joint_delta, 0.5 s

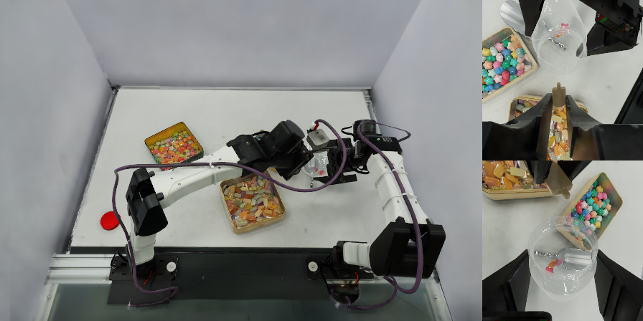R joints -4 74 64 -60 -19 78, 274 -233 173, 35 31 -88, 90 14 41, 73. L joints -63 110 107 -38 1 0, 237 -156 221, 33 -67 -67, -89 -45 0, 14. Camera -175 10 943, 52 -1 -86, 0 -100 1

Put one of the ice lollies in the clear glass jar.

R499500500500501501459 L495590599534498497498
